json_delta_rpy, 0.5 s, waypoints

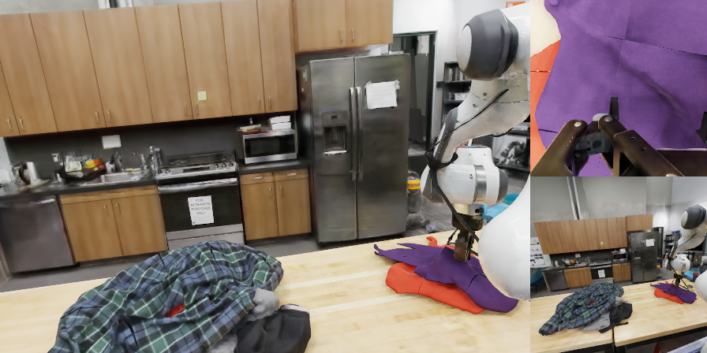R 456 -294 56, 0 0 -100, -56 83 0, 66. Camera -207 437 594, 94 -23 -26, -27 -96 -9

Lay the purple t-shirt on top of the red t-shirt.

{"arm": {"position": {"x": -11.4, "y": 4.1, "z": 125.8}, "rotation": {"roll": 0.2, "pitch": 0.0, "yaw": 0.0}, "grip": 1.00}}
